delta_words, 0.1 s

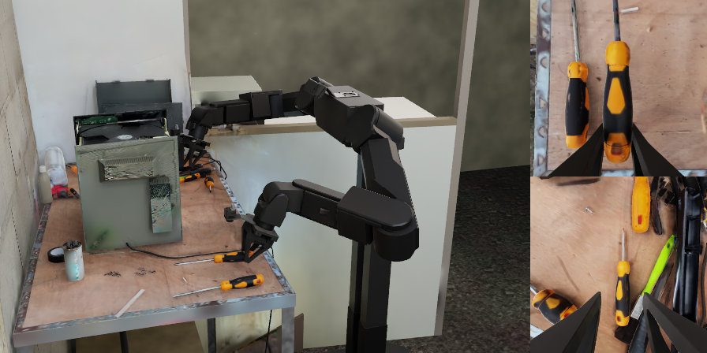R -270 711 2089, -30 91 -28, -67 0 74, 40. L -45 725 1409, -43 89 -10, -26 -1 97, 25. Base. Camera 783, 0 34 94, 100 0 0

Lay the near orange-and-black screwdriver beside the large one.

R down 1 tipaway 0 open 1 L near 1 tipaway 0 close 25 B500500500
